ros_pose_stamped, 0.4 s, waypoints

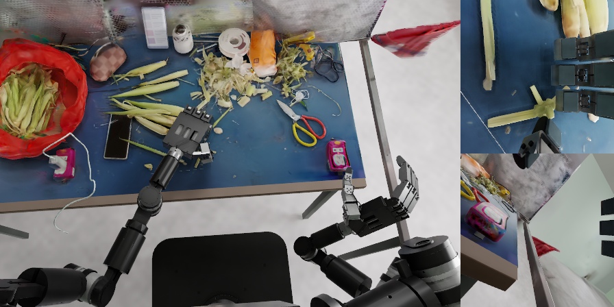R 349 -462 131, 94 2 -34, -1 100 3, 114, tips -112 -40 144, -161 -173 131, -136 -195 131, -109 -214 123. L 513 16 14, -12 0 -99, 98 17 -12, 17, tips -109 72 125, -94 94 121, -68 109 120, -47 129 114. Camera 51 -39 1196, 34 -2 -94, -7 -100 0
right_pose: {position: {x: 0.3487, y: -0.4619, z: 0.1312}, orientation: {x: 0.004, y: 0.819, z: 0.016, w: 0.573}}
right_gripper: {position: 0.1140}
right_thumb: {thumb_x: -0.1117, thumb_y: -0.0403, thumb_z: 0.1442}
right_index: {index_x: -0.1609, index_y: -0.1730, index_z: 0.1308}
right_middle: {middle_x: -0.1360, middle_y: -0.1954, middle_z: 0.1308}
right_ring: {ring_x: -0.1091, ring_y: -0.2140, ring_z: 0.1230}
left_pose: {position: {x: 0.5125, y: 0.0164, z: 0.0139}, orientation: {x: -0.643, y: -0.763, z: 0.039, w: 0.047}}
left_gripper: {position: 0.0169}
left_thumb: {thumb_x: -0.1090, thumb_y: 0.0723, thumb_z: 0.1253}
left_index: {index_x: -0.0941, index_y: 0.0937, index_z: 0.1206}
left_middle: {middle_x: -0.0679, middle_y: 0.1085, middle_z: 0.1200}
left_ring: {ring_x: -0.0468, ring_y: 0.1286, ring_z: 0.1143}

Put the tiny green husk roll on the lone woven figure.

right_pose: {position: {x: 0.3487, y: -0.4619, z: 0.1312}, orientation: {x: 0.004, y: 0.819, z: 0.017, w: 0.573}}
right_index: {index_x: -0.1608, index_y: -0.1728, index_z: 0.1309}
right_middle: {middle_x: -0.1358, middle_y: -0.1952, middle_z: 0.1310}
right_ring: {ring_x: -0.1090, ring_y: -0.2139, ring_z: 0.1231}
left_pose: {position: {x: 0.5131, y: 0.0155, z: 0.0285}, orientation: {x: -0.643, y: -0.764, z: 0.041, w: 0.046}}
left_gripper: {position: 0.0238}
left_thumb: {thumb_x: -0.1091, thumb_y: 0.0709, thumb_z: 0.1266}
left_index: {index_x: -0.0986, index_y: 0.0997, index_z: 0.1247}
left_middle: {middle_x: -0.0731, middle_y: 0.1159, middle_z: 0.1245}
left_ring: {ring_x: -0.0517, ring_y: 0.1361, ring_z: 0.1183}
